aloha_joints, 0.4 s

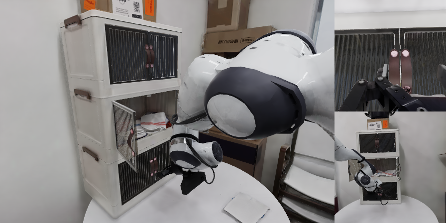R joints 41 44 -37 -110 145 150 -131, 720 74 163, 78 21 -58, -27 96 -1, 72. Camera 57 406 650, 85 -46 -26, -48 -87 -1
[0.716, 0.776, -0.640, -1.924, 2.532, 2.617, -2.278, 0.83]

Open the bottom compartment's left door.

[0.647, 0.962, -0.606, -1.644, 2.567, 2.710, -2.175, 0.83]
